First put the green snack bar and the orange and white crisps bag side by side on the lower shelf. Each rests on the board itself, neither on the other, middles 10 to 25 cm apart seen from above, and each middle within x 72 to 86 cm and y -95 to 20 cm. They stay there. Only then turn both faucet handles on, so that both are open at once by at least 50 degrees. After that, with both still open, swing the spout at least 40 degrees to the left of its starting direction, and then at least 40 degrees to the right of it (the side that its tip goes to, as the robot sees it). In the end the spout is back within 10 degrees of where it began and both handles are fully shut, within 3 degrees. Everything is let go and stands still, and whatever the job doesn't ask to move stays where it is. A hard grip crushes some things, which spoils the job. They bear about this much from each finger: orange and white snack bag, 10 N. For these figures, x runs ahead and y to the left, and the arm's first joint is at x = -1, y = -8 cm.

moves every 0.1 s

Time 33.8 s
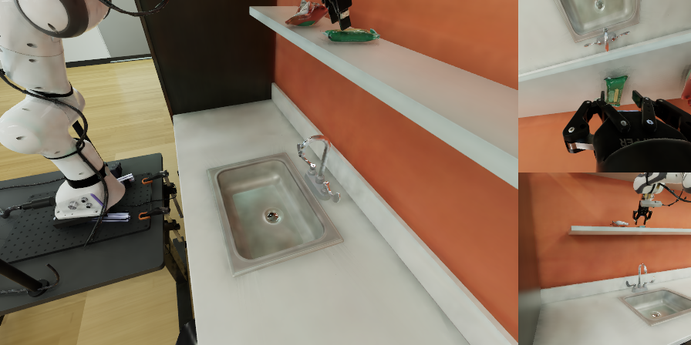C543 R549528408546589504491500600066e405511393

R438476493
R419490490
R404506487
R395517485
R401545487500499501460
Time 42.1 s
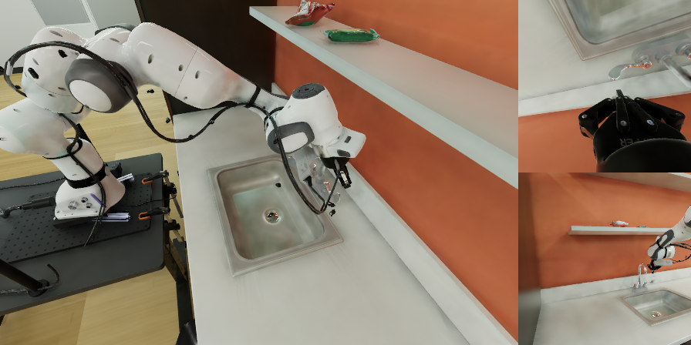C543 R570632374546589500495502600000e427540375

R535552502503499499500
R512538497
R492524492
R476511487
R463505484
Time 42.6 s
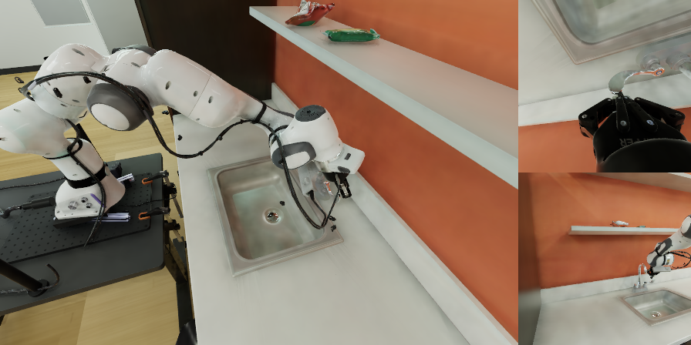C543 R571643374548588502495501600000e431548374

R451502487
R443501491
R439501501501497502500
R437502509501496502500
R441503517501495502500
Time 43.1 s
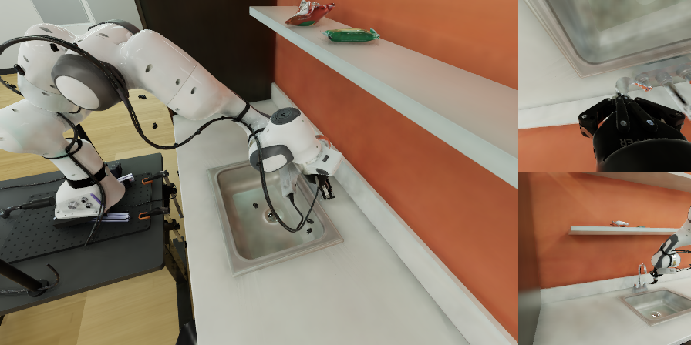C543 R557643374549587503494500600000e424535372

R446503522500495502500
R453491510500496502500
R459479498500497502500
R461467489500500502540
R461458486500502501540
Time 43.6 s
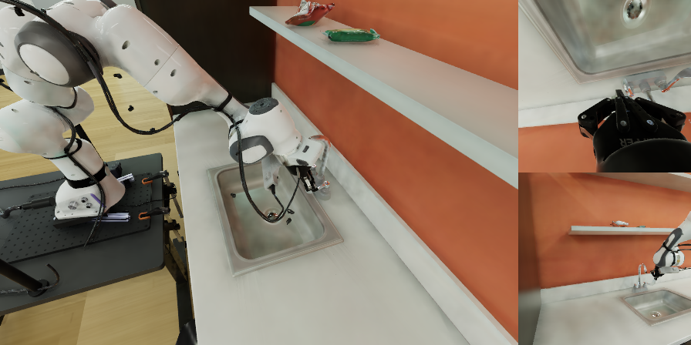C543 R544637377548588504491501600007e416523373

R453455492500508501540
R446454501501512500532
R445455517501512500523
R447455528501509499514
R455458541501503499505
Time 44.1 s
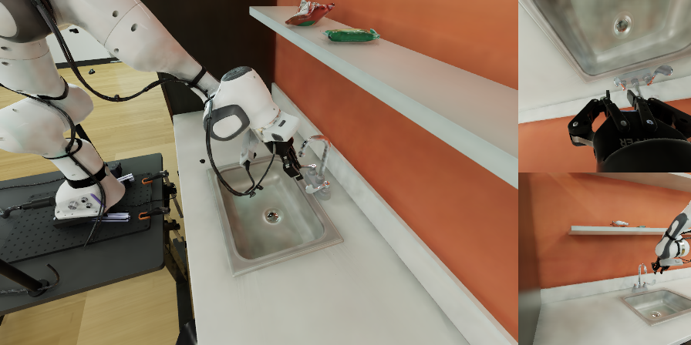C543 R530621381549587499501501600044e401509380

R463461547501498499500
R478468547500494499500
R491473546500492500500
R508481537499491501500
R521488529498491501500
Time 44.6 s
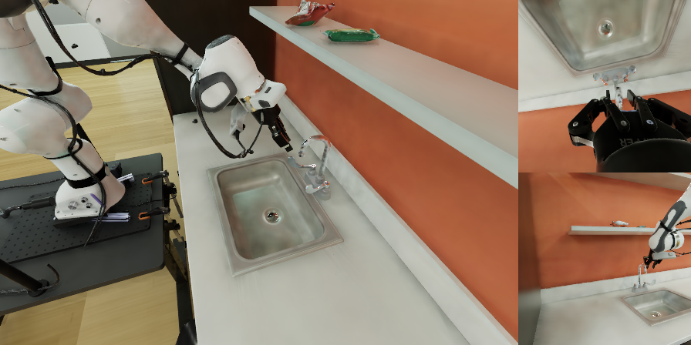C543 R524609399551586502493502600044e391502386

R522494516498493501500
R519499507499495501500
R515503502500497501500
R513505500
R512505500
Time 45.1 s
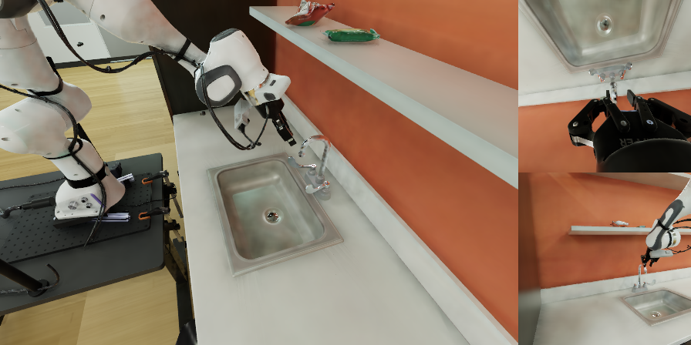C543 R526607402551586502489504599044e392503387

R511504500
R510504500
R507503500
R504502501
hold
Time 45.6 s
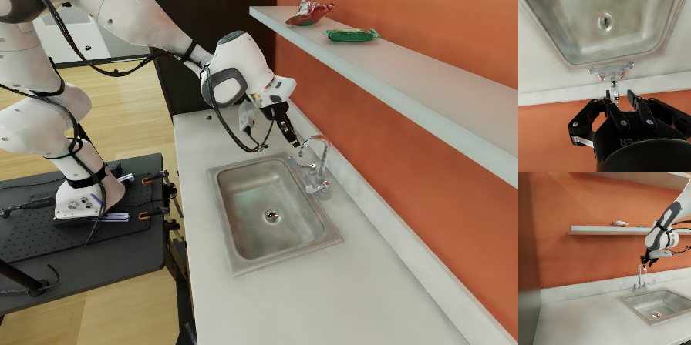C543 R529608402550586503488503599044e394504386

hold
R498498500
R498498499
R498499499
R498499499
R498499500
R498499500
R498499500
R498499500
R498499500
R498499500
R498499500
R498499500
R498499500
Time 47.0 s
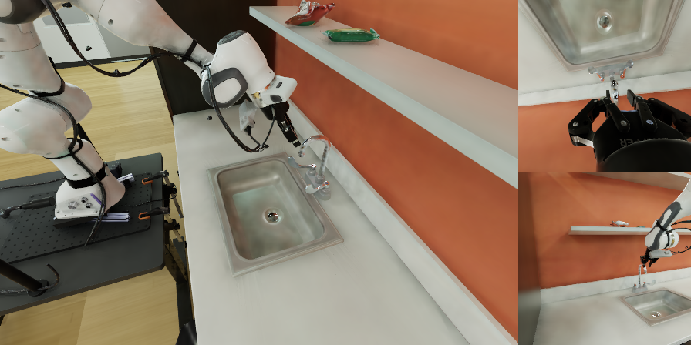C543 R530608402550586504488503599044e395504386

R498499500
R498500500
R498501500
R498501500
hold
hold
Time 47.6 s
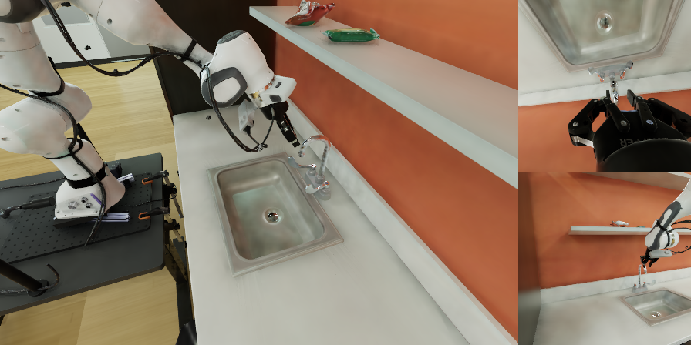C543 R529608402550587504488503599044e395504386

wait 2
R506510500
R512519501
R518529501
R525537501
R531539502500500499500
R534538502
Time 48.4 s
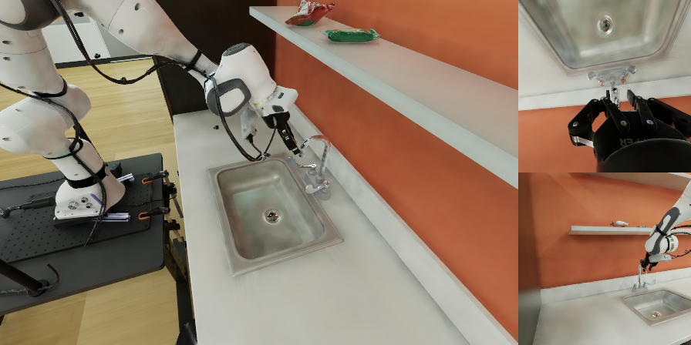C543 R531617402548588503487503599044e399507386

R529527512504507498500
R524517521509515498500
R521509531513523499500
R520504538516528499500
R524503540518531499500
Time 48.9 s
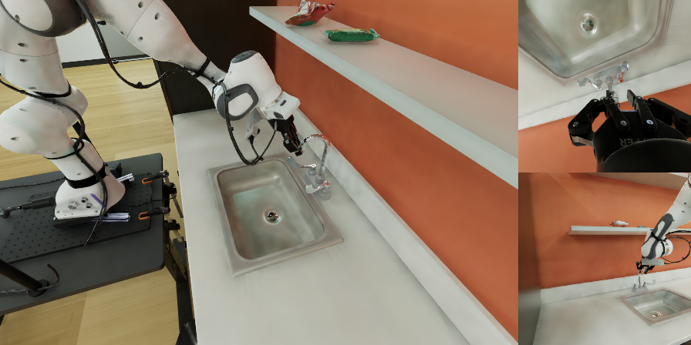C543 R534621409549587503510491599044e405511390

R528504543519532500500
R532506539518531500500
R535507534516529500500
R536508527514525500500
R535508521512522500500
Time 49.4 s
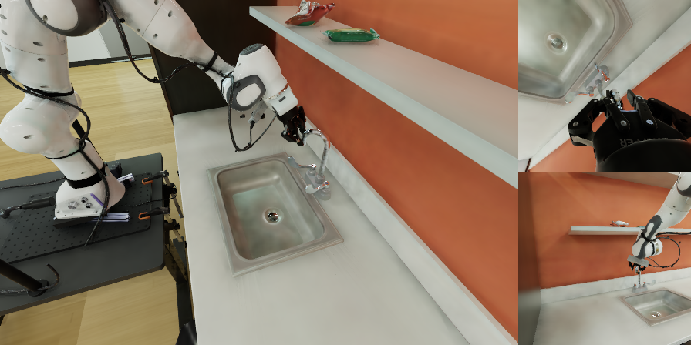C543 R540620421549587504544471585044e408513398

R521509506503506499500
R507509493494491499500
R496508479486478498500
R489507468482469498500
R486505460480464498500
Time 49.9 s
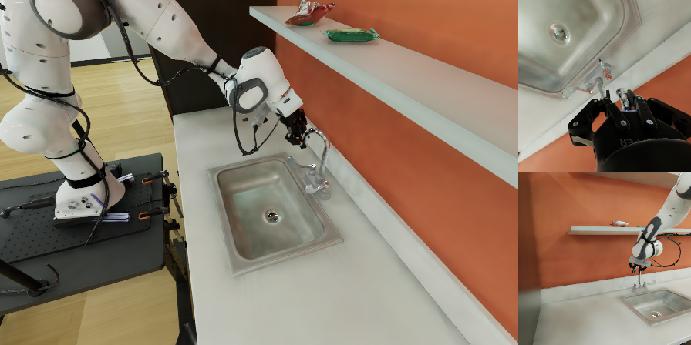C543 R541622418549587503530479593044e409514396

R485503456479462498500
R489503450478462497500
R495503447477462497500
R505503448477462497500
R512503450477462497500
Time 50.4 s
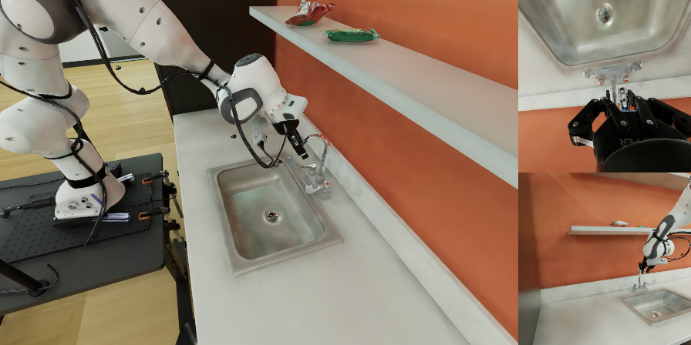C543 R538621401549587503483506598044e407512385

R521504456478461497500
R529505461478461498500
R538507467479462498500
R544508471480464498500
R544508478484469498500
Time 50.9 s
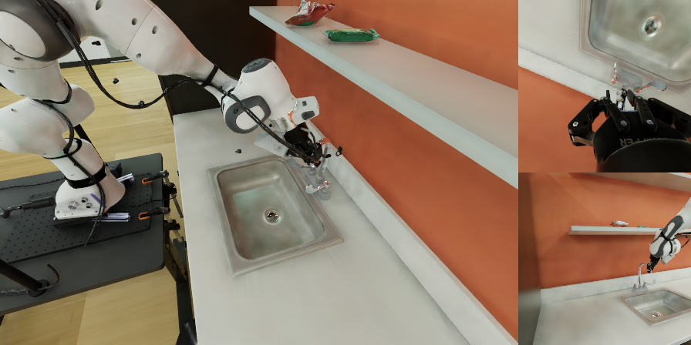C543 R544620388549587503441531574044e409515376

R543509483487473498500
R526508493497491499500
R509507500505507499500
R493506510511521499500
R482504517516529500500
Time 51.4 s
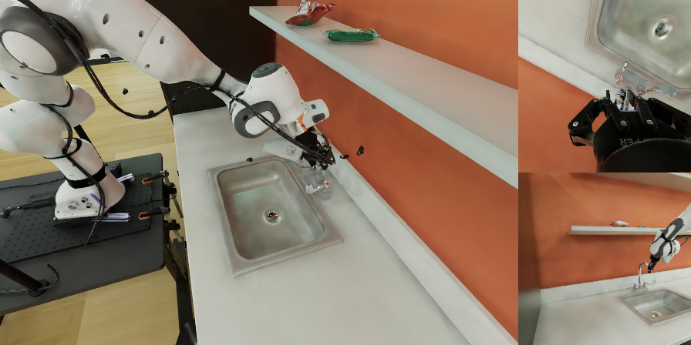C543 R548622387549587504439531573044e412519374

R475503525518533500500
R471500529519536500500
R472499534519535501500
R475500538520534501500
R481500535517529500500
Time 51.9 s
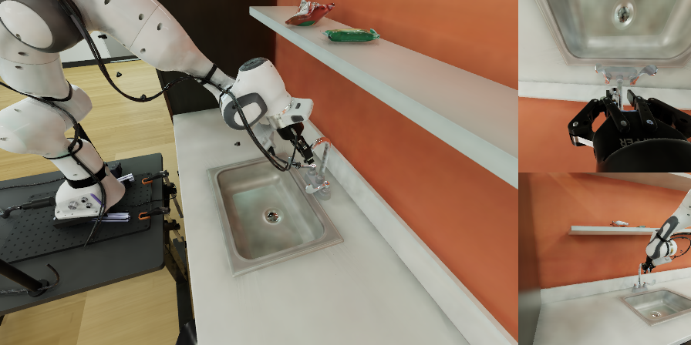C543 R540622398549587503475511596044e408514382

R488501531515525500500
R493502521510516499500
R497503512506510499500
R499503505504505499500
R500503502502503499500
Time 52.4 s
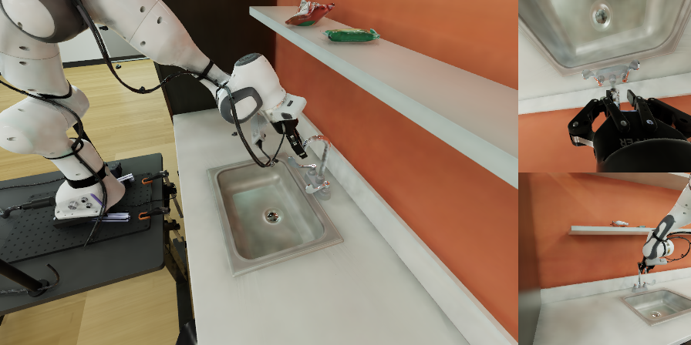C543 R537621404549587503491502600044e406512387

R500503502
R501502502
R501502502
R501502502
R501502502
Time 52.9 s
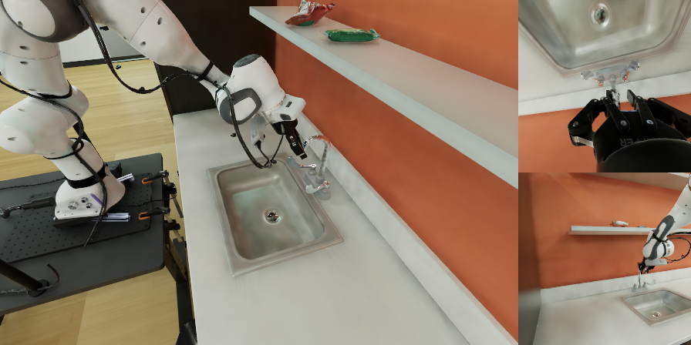C543 R537622404550587503493501600044e406512388

R501502502
R501501502
R501501501
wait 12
R495491498499498500500
R490480495498496500500
R481465493498495500500
R473452490497495500500
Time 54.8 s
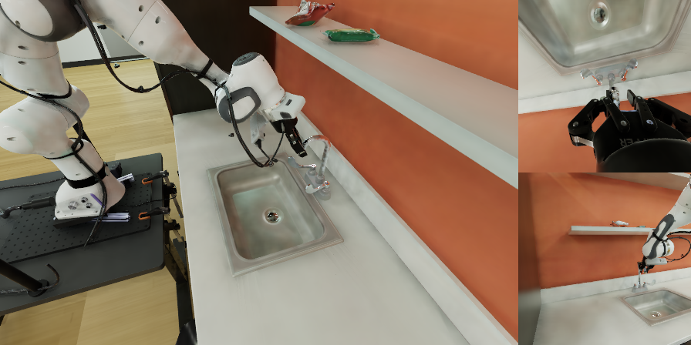C543 R537619405551586505490500600044e405511387

R461464478498497499500
R452483466499498499500
R451509457499499499460
R456527453500498498460
R470540457500497497460
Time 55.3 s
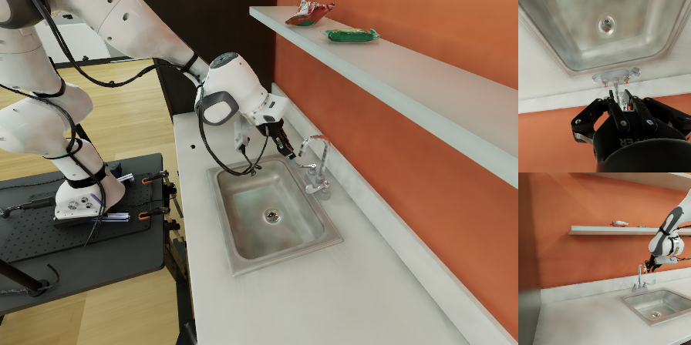C543 R525618395553585507488499599026e397506383

R484545461499495497469
R503546472499495497478
R518546481500495497488
R531540494500496497500
R541533501500497498500
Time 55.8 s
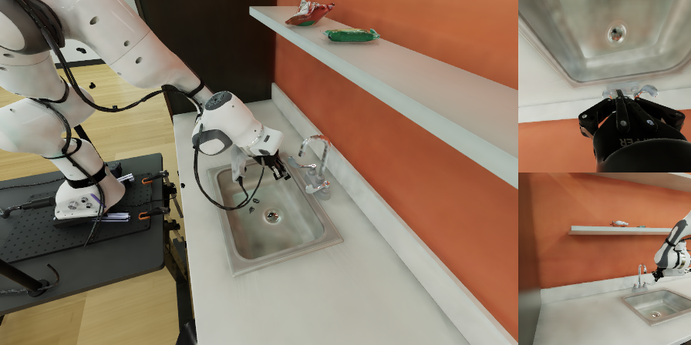C543 R525635387554584510485498599000e406513375

R545527503499497498500
R546523504498498498500
R542515490498498498500
R539508476
R537502463498501499500
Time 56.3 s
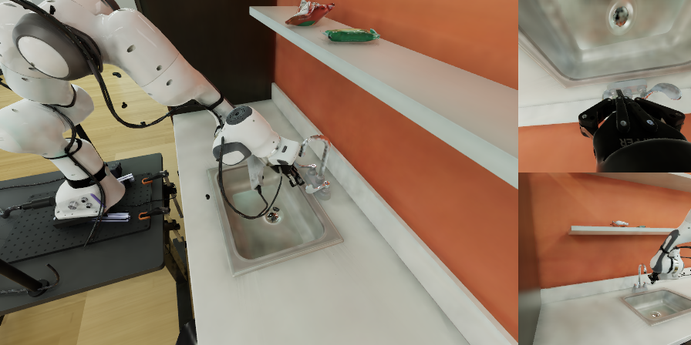C543 R538643387556582511484498599000e416523374

R536499457497502500500
R536498460
R537498465
R535498472
R534499475498499500500
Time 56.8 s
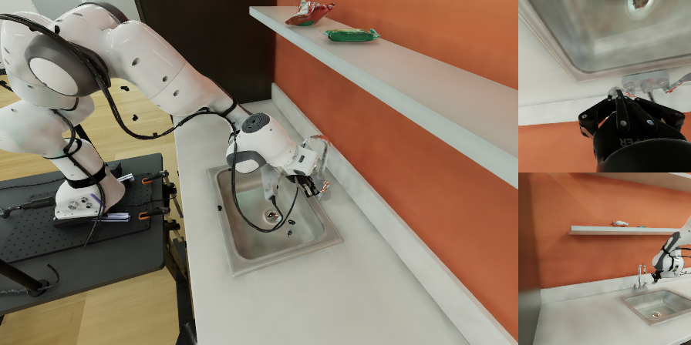C543 R548643377556583509487498599000e420529371

R530499480
R527499482
R523499485
R521499486498498501500
R518498488498498501500
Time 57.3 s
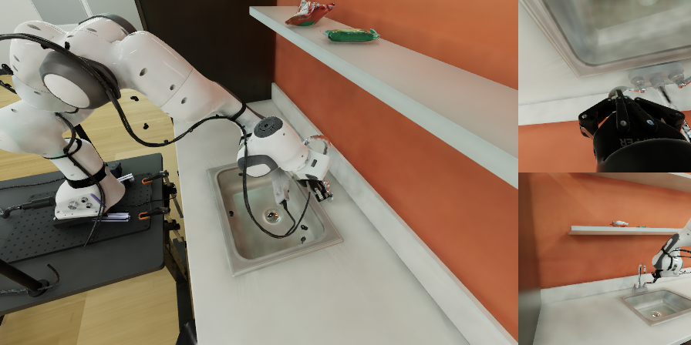C543 R555643373556582509488498599000e423534370

R516497490498498501500
R515497491497498500500
R514497491497498500500
R514497492497498500500
R513498492497498501500
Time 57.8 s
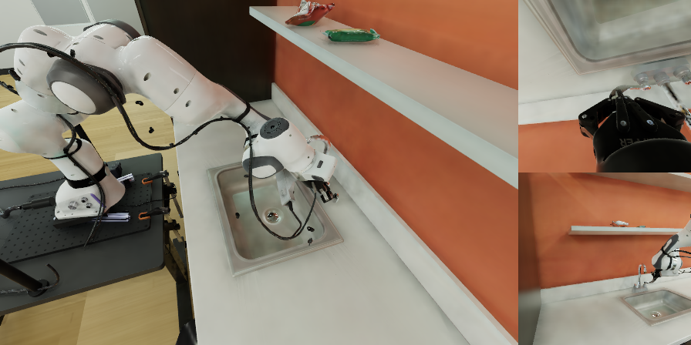C543 R559643373556582509488498599000e424537369

R513498491497498501500
R513498491497498501500
R511497491497498501500
R511496491497498500500
R499490491497498499500
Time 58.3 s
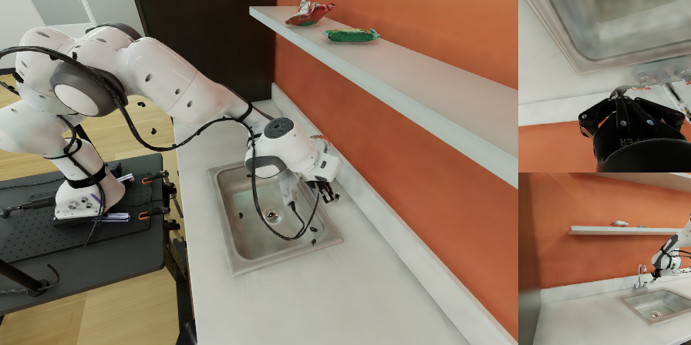C543 R560643373555583509487497599000e424537369

R487484490497499499500
R475477489497499499500
R462472489497499499500
R448470492497500500500
R439471496497501501500
